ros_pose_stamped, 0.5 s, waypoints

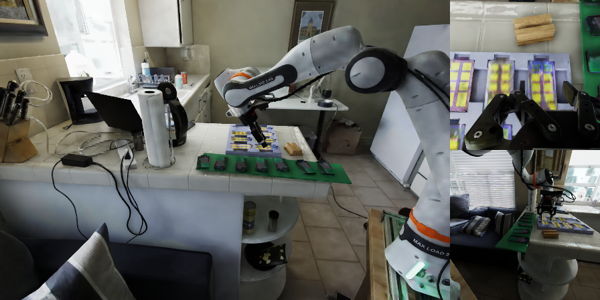R 583 -139 49, -49 -29 -82, -50 87 -1, 63. Camera 225 698 460, 50 -74 -45, -83 -56 1
pose: {position: {x: 0.5829, y: -0.1392, z: 0.0486}, orientation: {x: 0.247, y: -0.922, z: 0.080, w: 0.286}}
gripper: {position: 0.0631}

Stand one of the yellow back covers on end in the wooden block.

pose: {position: {x: 0.5823, y: -0.1382, z: 0.0285}, orientation: {x: 0.247, y: -0.922, z: 0.078, w: 0.288}}
